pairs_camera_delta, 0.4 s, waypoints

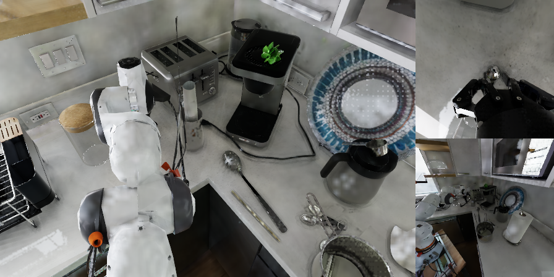R -250 -32 1076, -4 58 82, 76 55 -35, 50. Camera 802, 0 -66 -75

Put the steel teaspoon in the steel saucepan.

position x=+1 y=-2 z=+7 rotation rx=+0.7 ry=+0.3 rz=-0.3 grip=-50
